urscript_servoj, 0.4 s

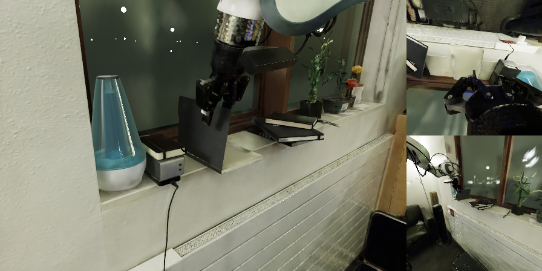R joints 12 33 15 -71 -19 119 28, 739 280 128, 30 -3 -95, -7 100 -5, 54. Camera 317 683 278, 72 -62 -31, -65 -76 0
servoj([0.2139, 0.5749, 0.2665, -1.2437, -0.3356, 2.0726, 0.4955])
rq_move(99)

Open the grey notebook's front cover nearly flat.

servoj([0.2606, 0.5976, 0.2203, -1.2248, -0.3667, 2.1318, 0.6880])
rq_move(101)
